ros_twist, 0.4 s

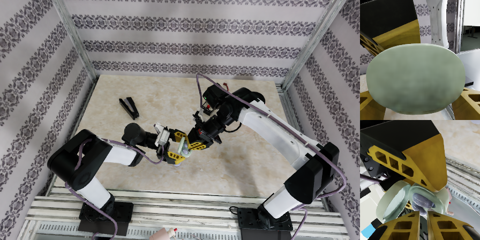R 180 -10 250, -34 65 -69, -1 -73 -68, 6. L 180 11 223, -26 -96 7, -96 26 -6, 58. Camera -122 17 837, 57 2 -82, 5 -100 1

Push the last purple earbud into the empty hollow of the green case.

right_twist: {linear: {x: -0.004, y: -0.003, z: 0.006}, angular: {x: 0.01, y: -0.01, z: 0.01}}
right_gripper: {position: 0.005}
left_twist: {linear: {x: -0.001, y: 0.000, z: -0.001}, angular: {x: 0.00, y: 0.00, z: 0.00}}
left_gripper: {position: 0.051}
